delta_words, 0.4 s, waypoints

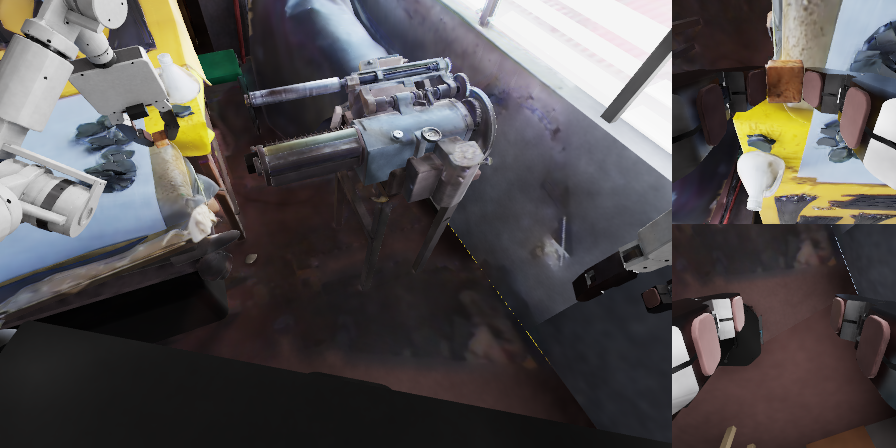R 503 553 215, 0 100 0, 98 0 -22, 101. L -507 619 720, -11 95 28, -92 1 -40, 39. Base. Head 10 56. Camera 722, 0 83 56, 100 0 0

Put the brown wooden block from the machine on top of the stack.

R left 1 tipaway 0 L left 12 down 2 away 20 close 1 B501500500 E499499
